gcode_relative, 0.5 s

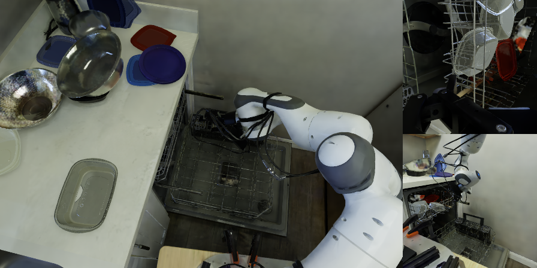R 622 235 -148, 7 81 -58, 6 58 81, 87. Camera 88 197 825, 45 5 -89, 11 -99 0

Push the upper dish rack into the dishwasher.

M2
